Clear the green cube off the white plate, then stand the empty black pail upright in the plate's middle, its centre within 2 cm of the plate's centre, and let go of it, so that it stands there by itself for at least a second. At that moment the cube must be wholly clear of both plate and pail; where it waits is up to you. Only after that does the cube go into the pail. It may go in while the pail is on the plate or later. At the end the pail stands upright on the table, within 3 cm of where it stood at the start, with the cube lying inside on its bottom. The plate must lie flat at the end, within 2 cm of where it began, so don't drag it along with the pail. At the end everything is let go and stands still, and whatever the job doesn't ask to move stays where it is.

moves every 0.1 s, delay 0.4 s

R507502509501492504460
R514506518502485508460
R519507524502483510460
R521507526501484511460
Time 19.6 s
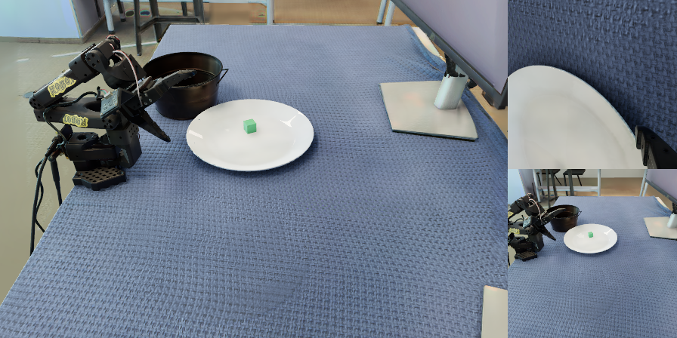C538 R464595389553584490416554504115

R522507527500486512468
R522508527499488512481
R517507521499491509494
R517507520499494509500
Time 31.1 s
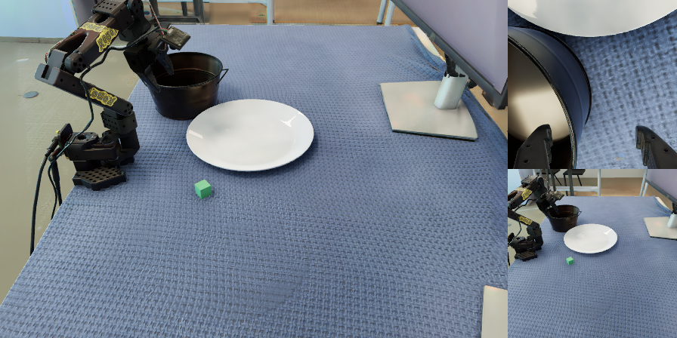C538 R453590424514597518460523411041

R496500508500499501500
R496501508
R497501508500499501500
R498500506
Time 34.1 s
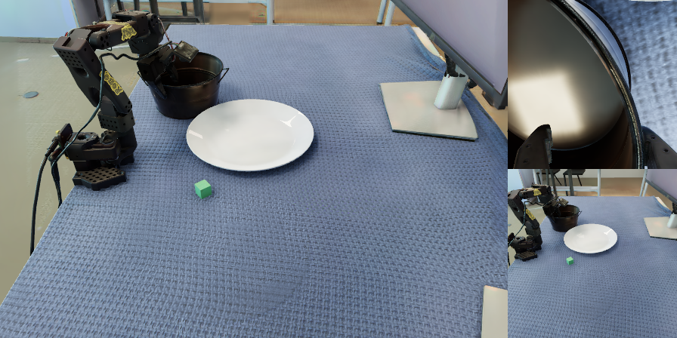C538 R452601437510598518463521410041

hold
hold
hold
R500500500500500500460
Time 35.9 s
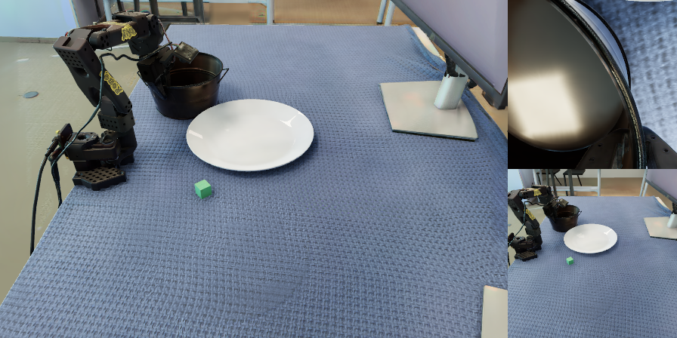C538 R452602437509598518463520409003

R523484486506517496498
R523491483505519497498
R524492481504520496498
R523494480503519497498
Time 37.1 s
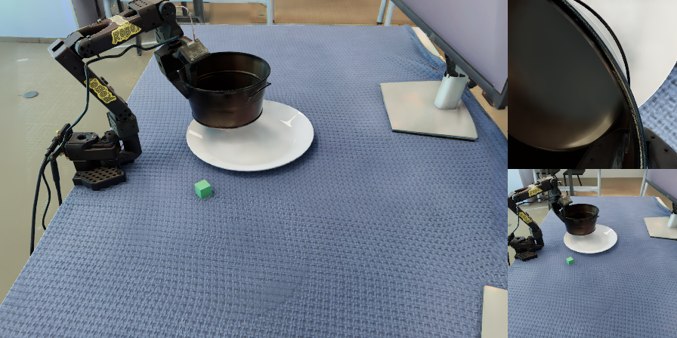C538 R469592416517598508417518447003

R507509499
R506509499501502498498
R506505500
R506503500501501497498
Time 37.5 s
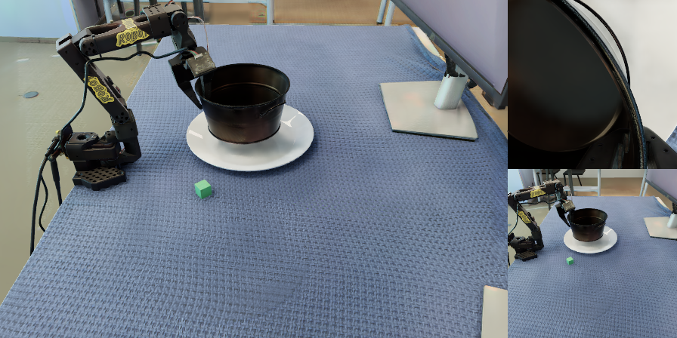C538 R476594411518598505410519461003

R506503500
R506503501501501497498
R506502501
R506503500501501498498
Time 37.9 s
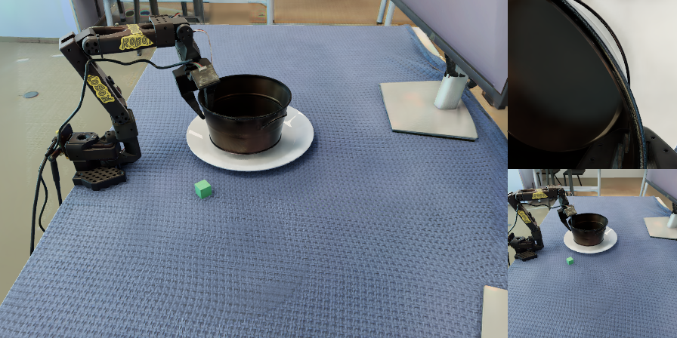C538 R476599411517599504409517462003

R504502500
R503500500
R504498500
R504498500
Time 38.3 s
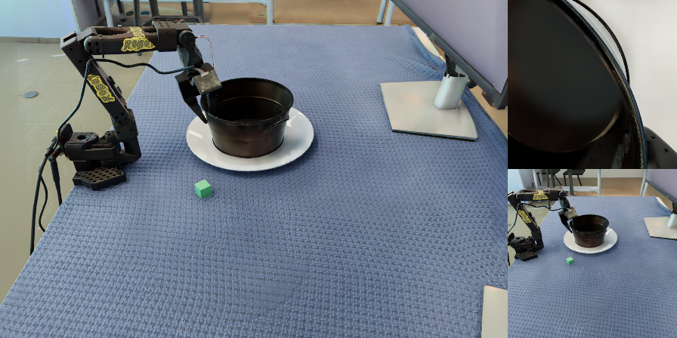C538 R477601411518598504409518463003

R504498501
R503499500
R503499500
R502499500
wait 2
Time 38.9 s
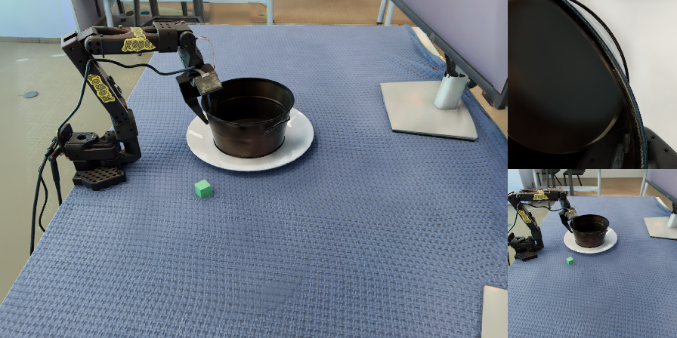C538 R478601411518598504409519463003

R501500500500500500540
R501500500500500500540
R499499501500500500531
R499499501500500500511
R499500501
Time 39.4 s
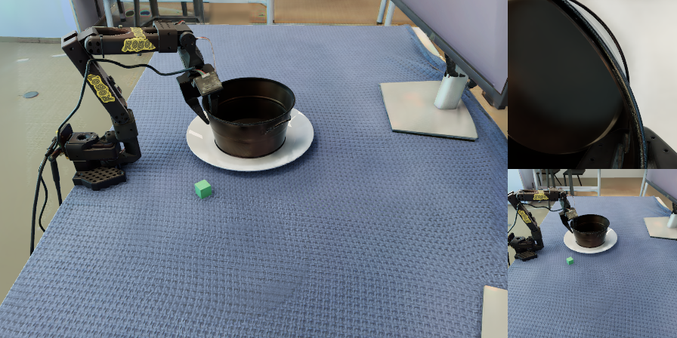C538 R478601411520598505409520463007

hold
hold
hold
R491483497500500498500
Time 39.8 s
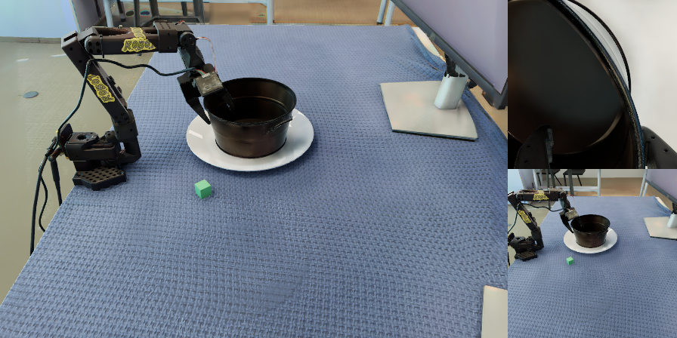C538 R479601410520598505409521464040

R483465494501500496500
R484468489500499495500
R487482485498497497500
R490497476495497501500
R492508471494497503500
R492516468493498506500
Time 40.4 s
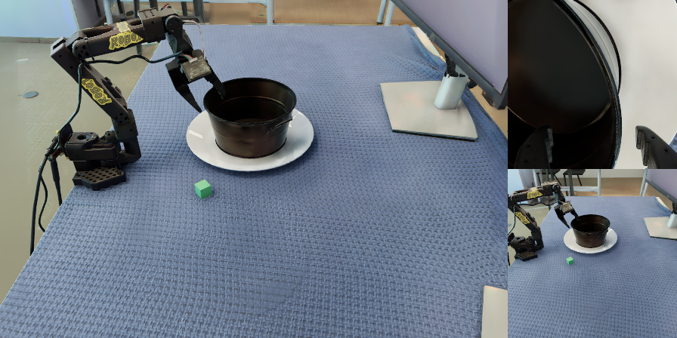C538 R475593409523597506410524463040

R494519468494499507500
R496516474496500506500
R498518475497498506500
R501520475497495506500
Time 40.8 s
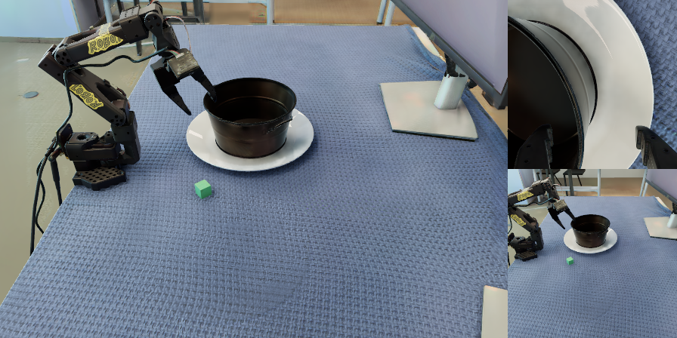C538 R472591399524597501413522456040

R500520478498496508500
R499513488500498505500
R499511491500498504500
R500511490500496504500
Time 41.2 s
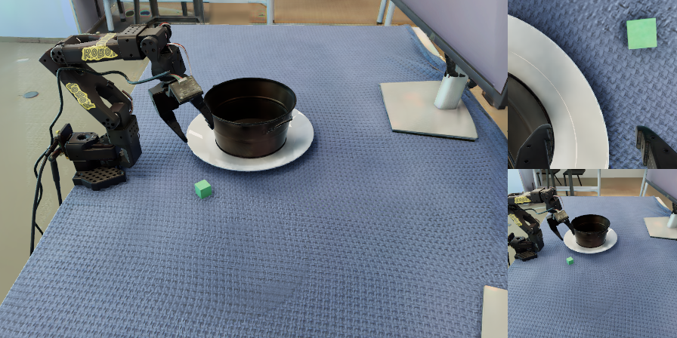C538 R472597388519598494414514451040

R500512491500496505500
R500509493500497504500
R499508494501498503500
R500507494500498502500
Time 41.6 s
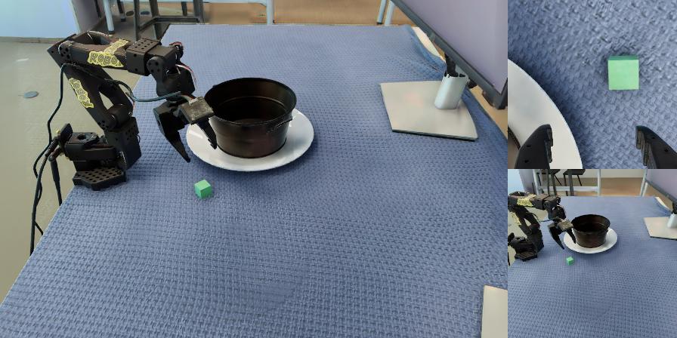C538 R473602382514599493416508446040

R501506494
R501505494500498502500
R501505495
R500504497
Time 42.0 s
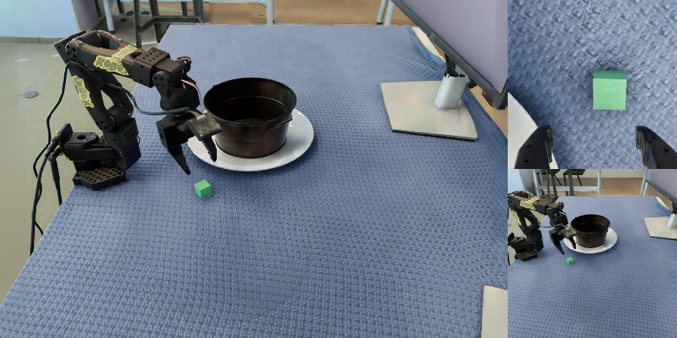C538 R473605379509599494419504442040

R499502499
hold
hold
hold
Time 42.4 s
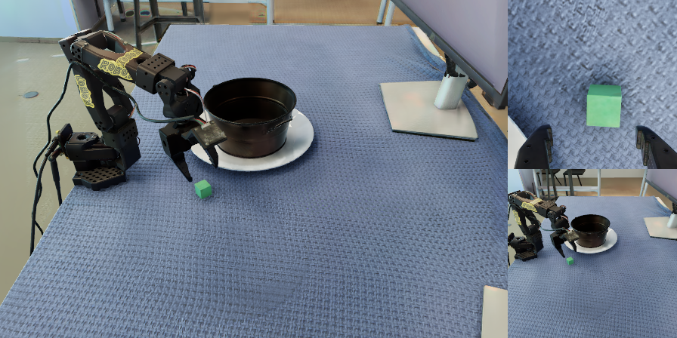C538 R473607377508600494420503440040

hold
R500507499
R501511499500501501500
R500511500501502501500
R498510501
R499509501501502501500
R499509500
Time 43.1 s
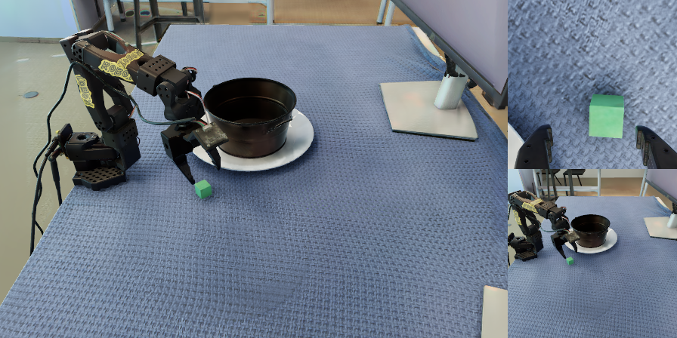C538 R474608376510599493420504440040

R499509501501502501500
R499508501
R498505501
R498502501
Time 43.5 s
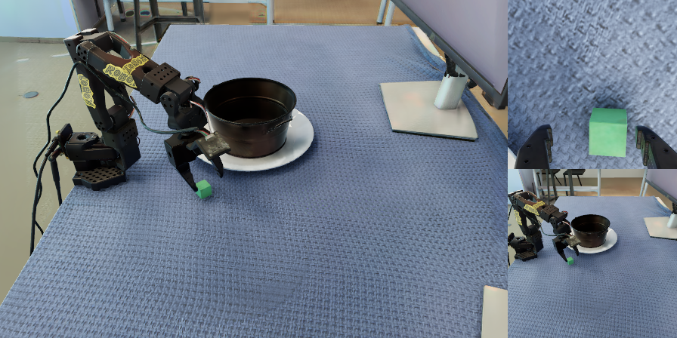C538 R475611376510599493419504441040

R498501501
R498501501
R498501501
R498502502
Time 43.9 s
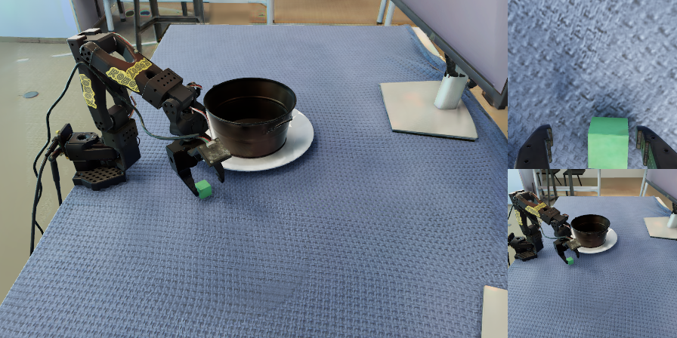C538 R475614376510599493419504442040

R499501501
hold
hold
R500500500500500500460
R500500500500500500460
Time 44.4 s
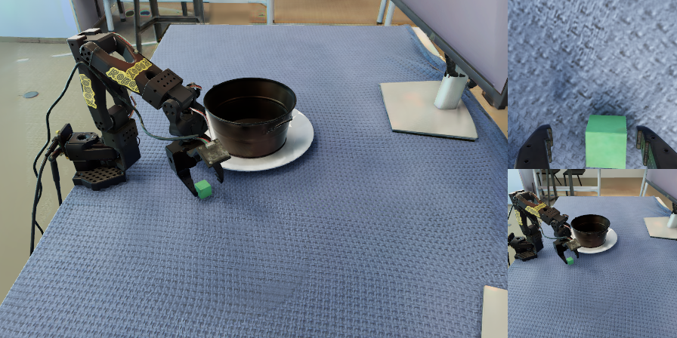C538 R475614376509599494418504442040

R500500500500500500472
R500500500500500500482
R500500500500500500482
R500500500500500500482
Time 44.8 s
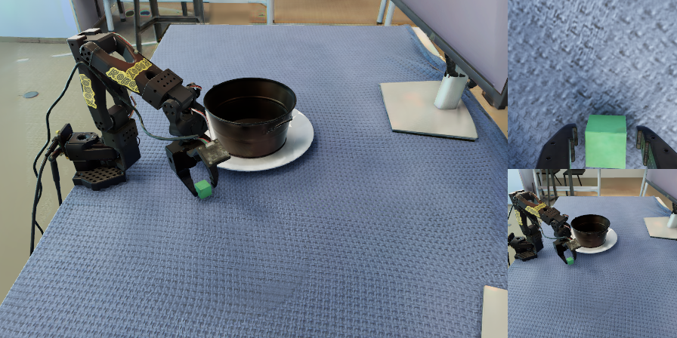C538 R475614376509599494418504442024

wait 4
R501482503500502500490
R501463506501503500490
R507453512500506497490
R509454520501509497490
R510459522500508493490
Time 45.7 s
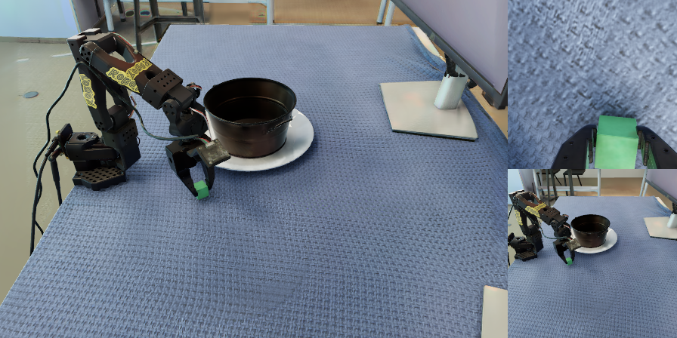C538 R474613376507600495418503443019

R509463521500507489490
R509471525501505487490
R511477529502502485490
R510486534504499491490
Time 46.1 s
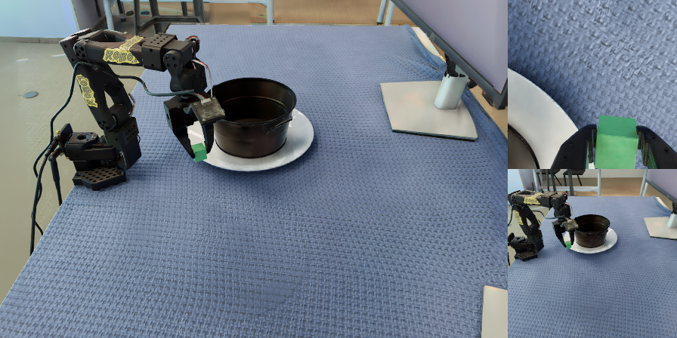C538 R476597382507600496411504454019

R510493535505498496490
R508497529504498499490
R508501529504499502490
R510503533504501503490
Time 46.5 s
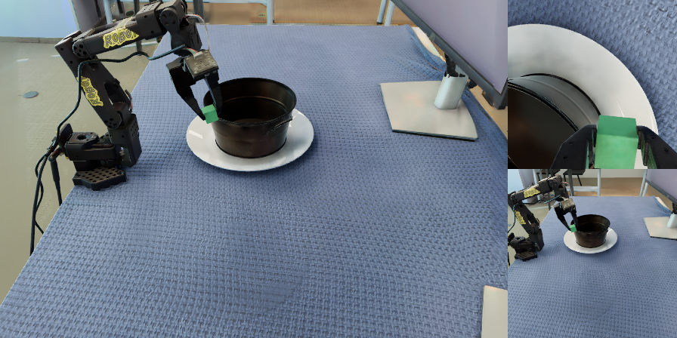C538 R480586393524597497410521461019

R508504526503500503490
R507513518500500507490
R507522516498500511490
R507530511497499511490
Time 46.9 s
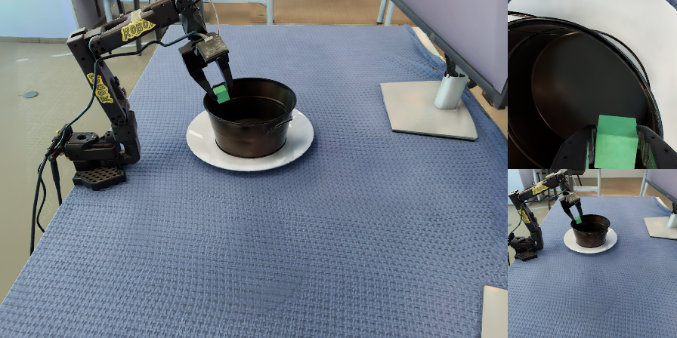C538 R484585406526597504410525463019

R507532506497499507490
R506529504498500506490
R503525503498500504490
R503520502
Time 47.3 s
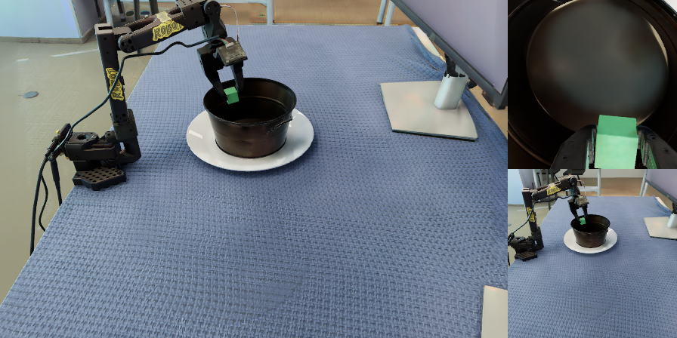C538 R487591413516599503408516464019

R502516502
R502514502
R501511502
R501509502
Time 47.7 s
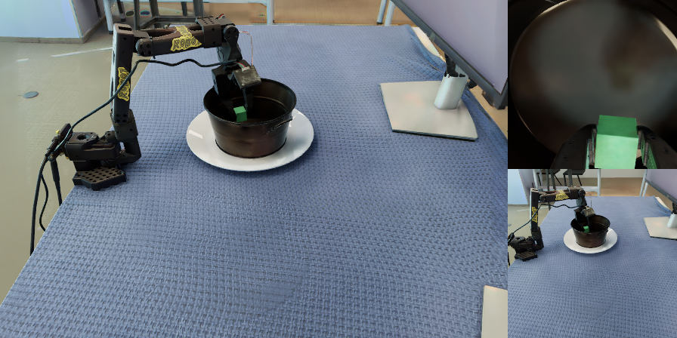C538 R490602415509600501407509464019

R501508501
R501507501
R500507501
R501507501500499500490
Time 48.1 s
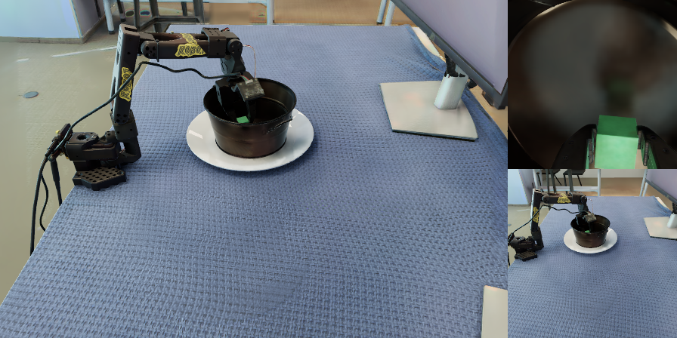C538 R491608416509600501407509464019

R500505501
R499502501
hold
hold
